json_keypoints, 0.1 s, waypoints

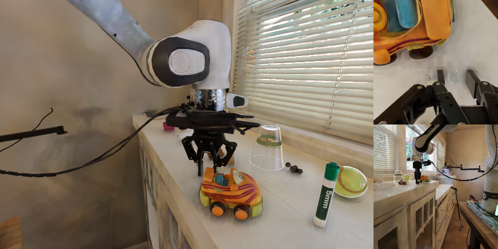R 520 -191 12, 0 0 -100, -39 92 0, 36. Camera 194 -461 263, 66 70 -28, 73 -69 -1
{"arm": {"points": [520.6, -190.5, 131.9, 531.3, -216.6, 12.0, 509.6, -165.5, 11.8]}}

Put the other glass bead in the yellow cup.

{"arm": {"points": [518.3, -189.9, 129.7, 528.8, -215.9, 9.8, 506.8, -164.6, 9.7]}}
